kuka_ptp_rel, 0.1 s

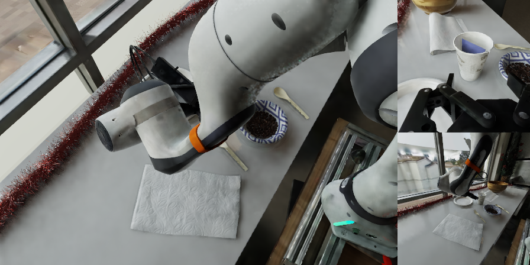R joints 20 26 0 -118 -49 96 -28, 476 -34 110, -18 -87 -46, -98 21 0, 88. Camera 260 346 735, 25 -37 -90, -84 -55 0

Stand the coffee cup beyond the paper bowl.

END
